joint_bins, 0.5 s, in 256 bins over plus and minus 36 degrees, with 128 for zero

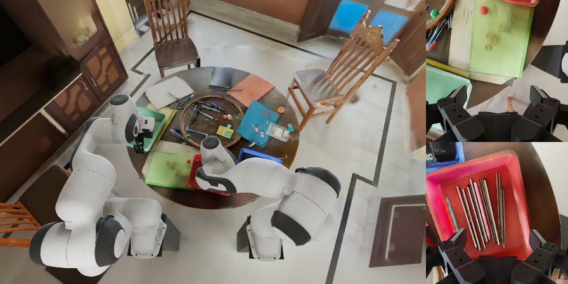R joints 22 -17 29 -158 14 142 109, 249 -16 156, 0 0 -100, -91 42 0, 85. L joints 0 -40 1 -153 -1 112 46, 330 308 309, -1 -3 -100, -100 -2 1, 85. Camera -191 -30 1257, 50 1 -87, 2 -100 1

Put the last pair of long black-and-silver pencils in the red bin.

128 128 128 128 128 128 128 255 128 128 128 128 128 128 128 255
